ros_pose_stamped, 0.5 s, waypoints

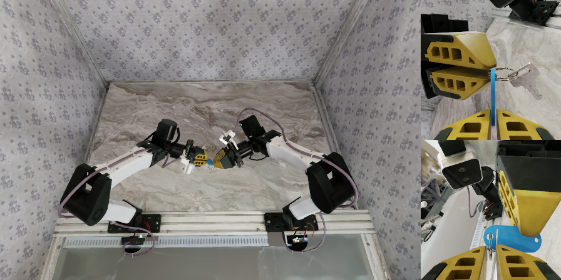R 172 -16 182, -37 90 -24, 79 17 -58, 5. L 196 20 167, -16 -93 -32, -59 35 -73, 2. Camera -177 0 947, 51 0 -86, -1 -100 -1
right_pose: {position: {x: 0.1723, y: -0.0159, z: 0.1818}, orientation: {x: -0.624, y: -0.480, z: -0.164, w: 0.595}}
right_gripper: {position: 0.0054}
left_pose: {position: {x: 0.1962, y: 0.0203, z: 0.1669}, orientation: {x: 0.209, y: -0.784, z: 0.531, w: 0.243}}
left_gripper: {position: 0.0018}

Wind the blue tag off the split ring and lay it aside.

right_pose: {position: {x: 0.1529, y: -0.0199, z: 0.1694}, orientation: {x: -0.553, y: -0.583, z: -0.214, w: 0.555}}
right_gripper: {position: 0.0000}
left_pose: {position: {x: 0.1796, y: 0.0248, z: 0.1666}, orientation: {x: 0.196, y: -0.898, z: 0.375, w: 0.121}}
left_gripper: {position: 0.0000}
